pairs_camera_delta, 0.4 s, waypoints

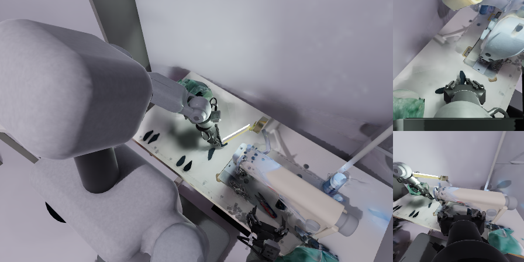R 250 278 913, 32 -36 88, 92 34 -19, 89. L 110 59 1240, 39 48 79, -6 86 -50, 23. Camera 1159, -2 -50 -86

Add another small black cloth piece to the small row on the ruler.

L: position x=-57 y=+51 z=-34 rotation rx=-0.4 ry=-12.6 rz=-21.1 grip=-6
